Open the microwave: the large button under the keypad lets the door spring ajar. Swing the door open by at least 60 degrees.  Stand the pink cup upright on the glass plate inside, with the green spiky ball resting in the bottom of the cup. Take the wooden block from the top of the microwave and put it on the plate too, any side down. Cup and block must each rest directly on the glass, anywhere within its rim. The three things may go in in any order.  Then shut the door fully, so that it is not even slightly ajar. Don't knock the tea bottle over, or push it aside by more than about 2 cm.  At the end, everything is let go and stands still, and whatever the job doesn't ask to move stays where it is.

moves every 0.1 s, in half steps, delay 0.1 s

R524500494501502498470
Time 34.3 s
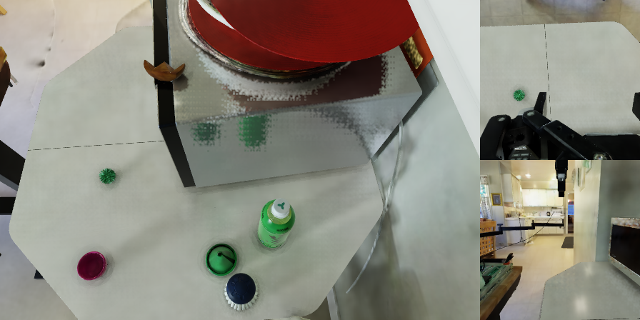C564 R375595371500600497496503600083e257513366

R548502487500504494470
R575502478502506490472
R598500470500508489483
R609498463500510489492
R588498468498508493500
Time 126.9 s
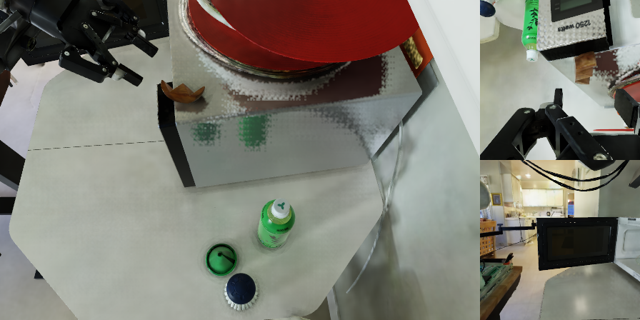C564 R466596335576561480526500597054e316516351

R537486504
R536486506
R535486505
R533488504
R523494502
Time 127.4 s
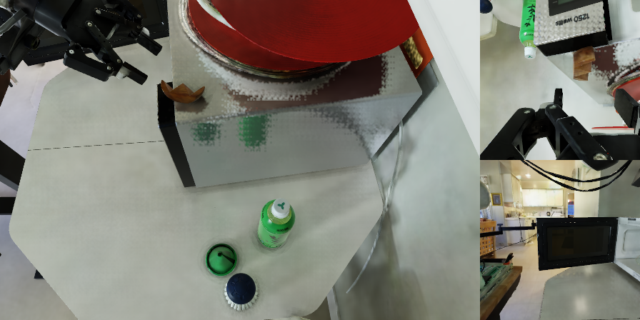C564 R468594335577561481524500597054e317517351

R514498501
R504500500
hold
R496498499
R494496500
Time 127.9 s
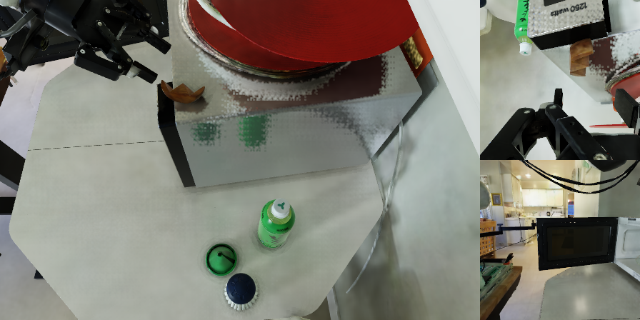C564 R471594336578560482524499597054e319518349

R494498500
R494498500
R494498500
R494498500
R494498500
R494498500
R494498500
R494500500
R494500500
R494502500
R496502499
hold
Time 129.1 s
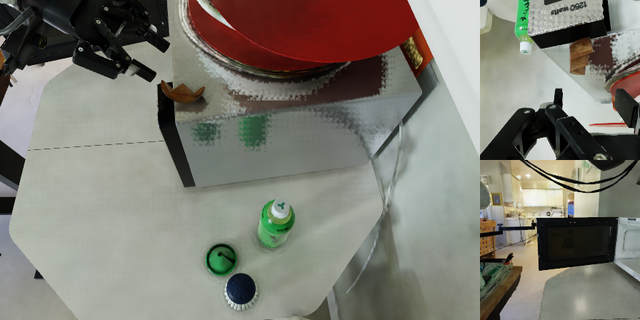C564 R470594336578560481523500597054e319518350

hold
hold
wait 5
R520516493
R537530489
R544532487
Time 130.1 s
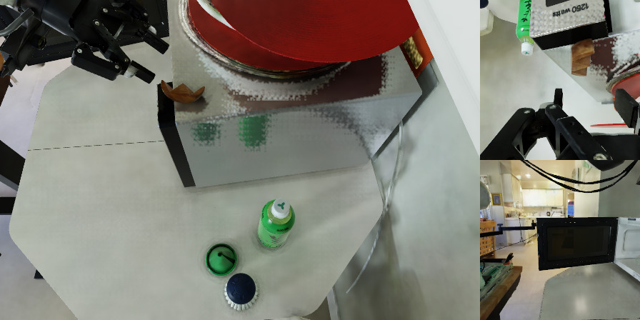C564 R470595335577560481524500597054e320518349

R549544491
R547546495
R545546496
R542540497
R539532498
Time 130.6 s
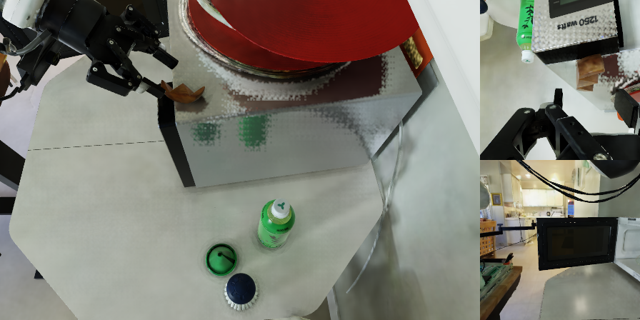C564 R473602333577561481524500597054e324521347

R535526499
R530524499
R528524500
R526524500
R525524501
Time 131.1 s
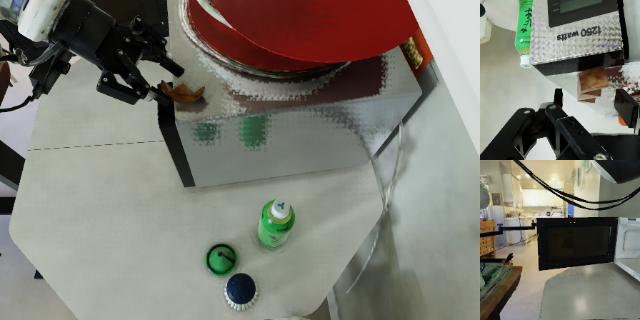C564 R475605333577561481524500597054e327523345

R525518501
R523514501
R523510501
R523508502
R523508502
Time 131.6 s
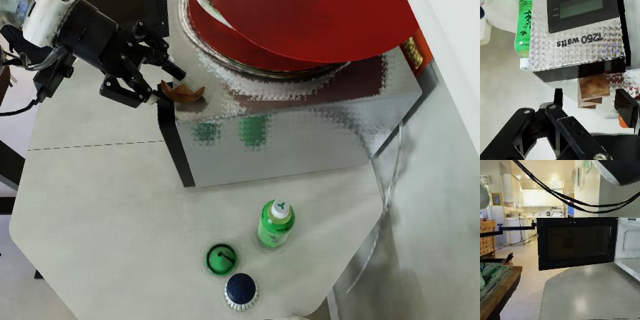C564 R475607333577561481524499597054e328524345

R521508502
R519508501501502498460
R515508500501502498460
R509504499501500498460
R504500500500500500460
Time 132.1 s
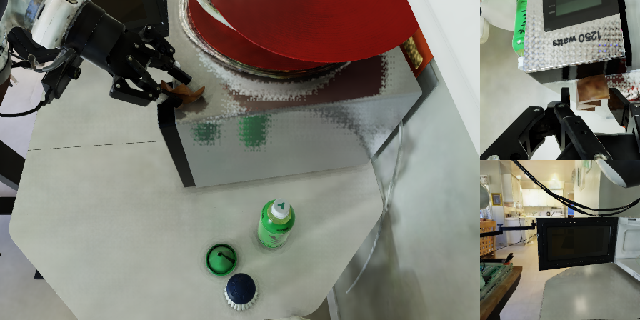C564 R478608333578560481524499597031e329525344

R498498499500500500468
R496498500500500500476
R496498500500500500476
R496498500500500500476
R496498500
R495498502
R495498502
R495498502
R496498500
R496498500
R496498500
R496498500
R496498500
R496500500
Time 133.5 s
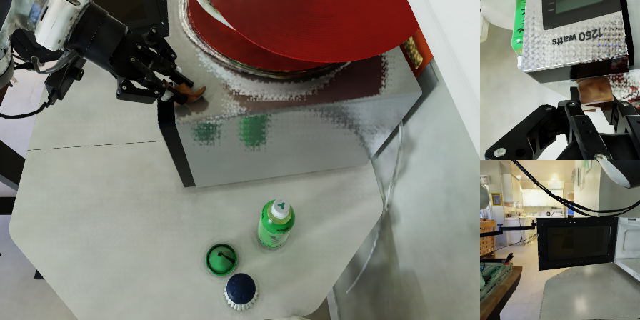C564 R478608333578560481525499597024e330526344

R495500502
R495502502
hold
hold
hold
